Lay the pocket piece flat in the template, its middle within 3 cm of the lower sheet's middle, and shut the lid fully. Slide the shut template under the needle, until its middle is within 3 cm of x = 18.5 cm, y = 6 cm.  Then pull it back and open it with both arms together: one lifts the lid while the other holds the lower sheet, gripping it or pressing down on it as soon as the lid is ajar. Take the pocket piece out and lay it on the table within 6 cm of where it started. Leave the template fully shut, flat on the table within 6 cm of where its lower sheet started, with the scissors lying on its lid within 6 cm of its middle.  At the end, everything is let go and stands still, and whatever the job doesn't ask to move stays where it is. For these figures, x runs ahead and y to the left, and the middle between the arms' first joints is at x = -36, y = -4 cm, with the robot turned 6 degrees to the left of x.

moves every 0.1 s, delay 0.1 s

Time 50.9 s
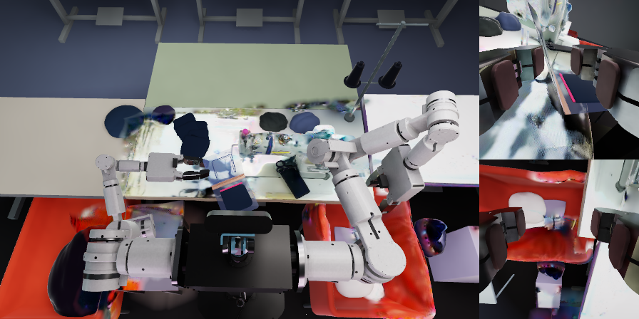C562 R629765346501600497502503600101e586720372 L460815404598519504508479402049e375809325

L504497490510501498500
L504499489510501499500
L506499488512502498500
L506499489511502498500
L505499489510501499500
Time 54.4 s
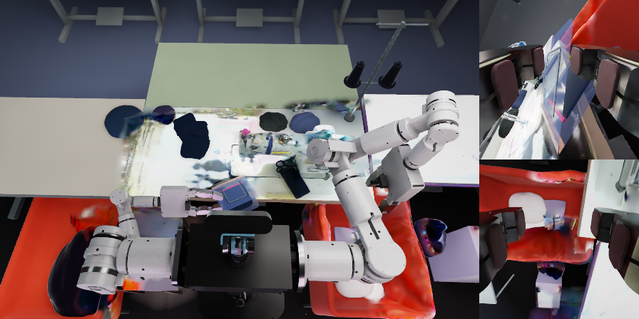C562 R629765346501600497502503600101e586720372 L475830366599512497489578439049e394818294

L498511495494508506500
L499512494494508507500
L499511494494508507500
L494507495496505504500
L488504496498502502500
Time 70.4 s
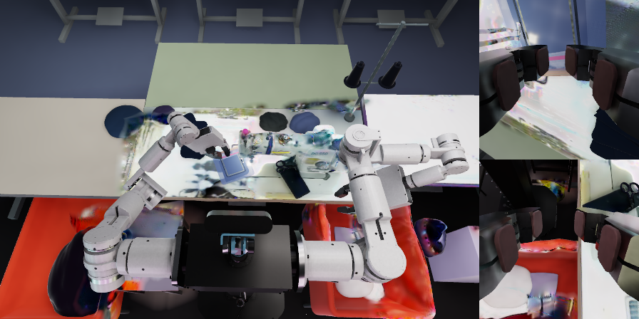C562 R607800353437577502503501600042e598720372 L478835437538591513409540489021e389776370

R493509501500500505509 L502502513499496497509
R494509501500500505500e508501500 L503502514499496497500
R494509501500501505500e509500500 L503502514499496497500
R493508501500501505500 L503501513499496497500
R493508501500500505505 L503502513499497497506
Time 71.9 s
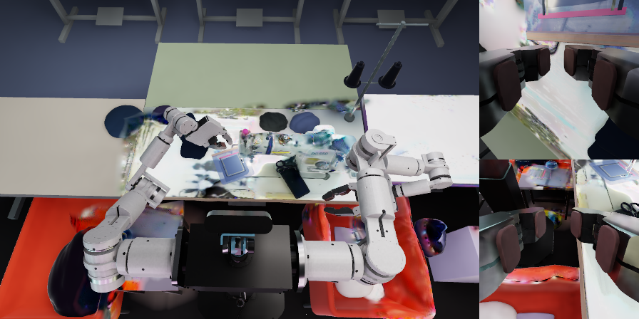C562 R595812356419558504505500600039e608731372 L482839455549586517419551471024e391776370

R488507500501503503500 L500507501e496499500
R488507500500503503505 L499507501500500500505
R488508500500503504510 L499507501
R488508500501503504500 L500507500
R491505500501502502500 L500505500
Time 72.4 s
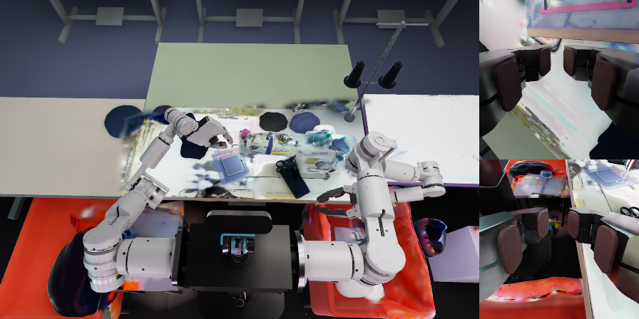C562 R588816356415552509510499599035e608734372 L483842456549585517420552471023e391776370

R491504500500502502500
R489505500501503502500 L500500500500500500505
R488506500501504502500
R487506500500504503500
R487505499501504503500
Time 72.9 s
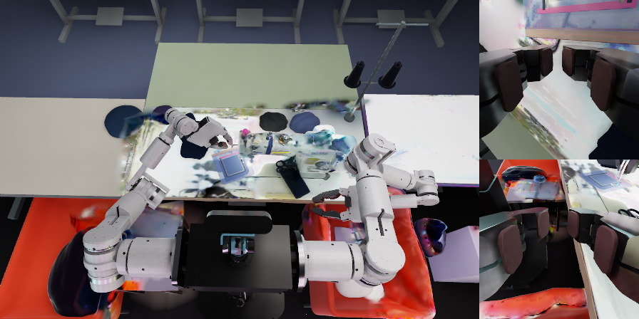C562 R583819356414549515516498599034e608737372 L483842456549585517420552471021e391776370

R487505499501504502500
R487506500500504502500 L500500500500500500505
R488505500501503502493
R487504499501503502494
R486504499500504502500
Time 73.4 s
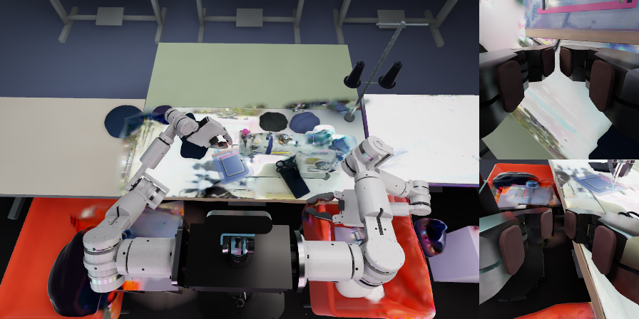C562 R576821357413545522523497597028e607741371 L483842456549585517420552471026e391776370

R487504499501504502506
R487504499501503502500
R486504499500503503500
R486504499501503503505
R489504499501503502506
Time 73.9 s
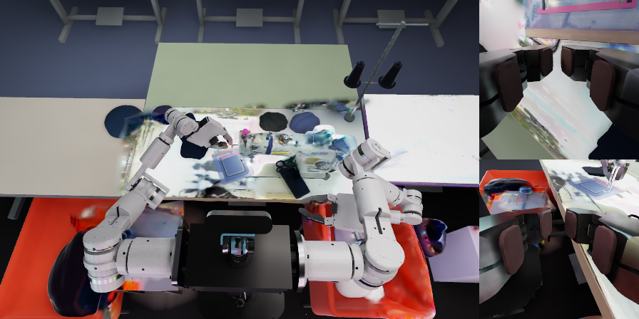C562 R569824357413541528529496596034e605745371 L483842456549585517420552471030e391776370

R490504499500503501500
R488504499500503502500e500502500
R486503499501503502500e502503499
R487503500501504502500 L500500500500500500506
R487504499500503502500
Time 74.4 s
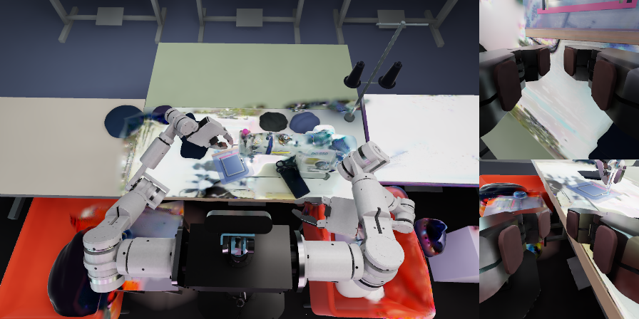C562 R562826357414537534535496594030e604748370 L483842456549585517420552471030e391776370

R486505499501503502500
R487504500501504502500
R488503499500503502500
R489503498500503502492 L500500500500500500505
R488504499501503502500
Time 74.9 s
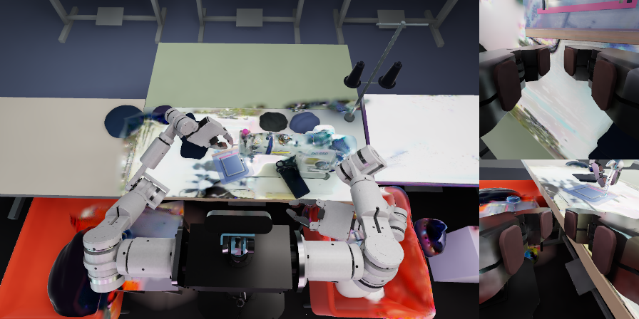C562 R556828357415534540541496591018e603752369 L483842456549585517420552471030e391776370

R486504499501503503505e503507498
R486504499501503503500e504507498
R487503500501504502500
R487504499500504502500
R487504499500503502500
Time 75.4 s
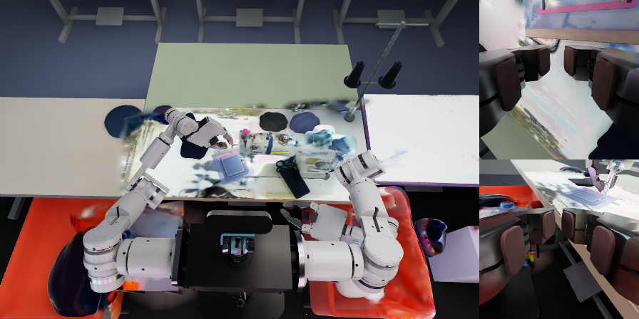C562 R548830357416529546547496588022e603757368 L483842456549585517420552471029e391776370

R488504499501503502500
R488503499501503502500
R487504499500503502500e501508497 L500500500500500500505
R486504499500503502500e502509497
R487503500501504502500
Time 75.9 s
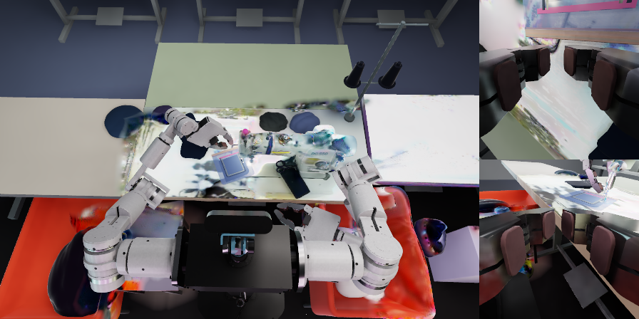C562 R541832357418526551552497586022e602763366 L483842456549585517420552471024e391776370

R487504499501504502500
R486504499500503503500 L500500500500500500505
R486504499500503503500
R489503499501503502500
R489503498501503502496
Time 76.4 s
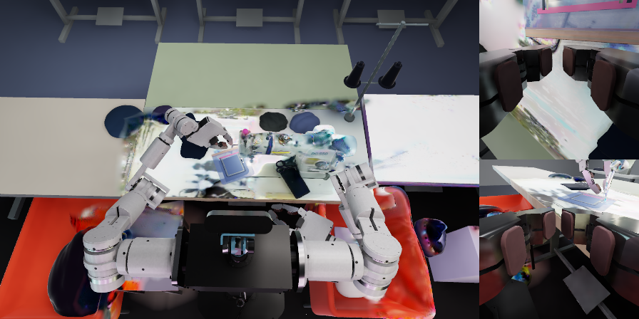C562 R535834357420522556557497582022e601769363 L483842456549585517420552471022e391776370

R487504499501503502500
R486504499500503502500 L500500500500500500505
R486504499500503502500e500511494
R486504499501503502500e500512493
R487504499501504502500
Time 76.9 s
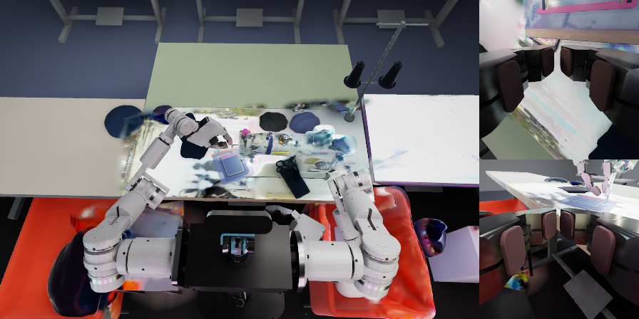C562 R527836357423518561562498579017e598775360 L483842456549585517420552471023e391776370

R487504498501504502500
R488503499500503502500
R489503499500502502500
R490503499501502502500
R491503499501502502500 L500500500500500500505
